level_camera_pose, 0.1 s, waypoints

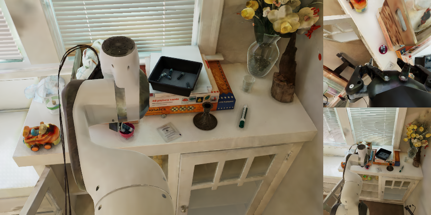R -115 626 585, -8 95 30, 38 -25 89, 88. Camera 1170, 0 71 71, 100 0 0
R471657396492595530538475589088

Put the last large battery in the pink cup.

R472657395495595530539475589088
